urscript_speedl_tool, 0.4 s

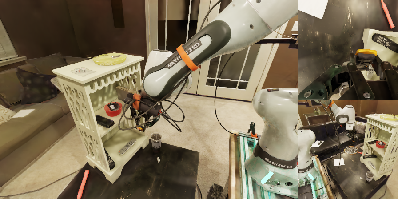R -52 443 503, -27 96 -5, -88 -22 41, 32. Camera 963, -2 51 86, 100 3 0

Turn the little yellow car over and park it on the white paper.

speedl(in_tool([0.037, -0.047, 0.102, -0.01, 0.25, 0.10]), a=5)
rq_move(255)
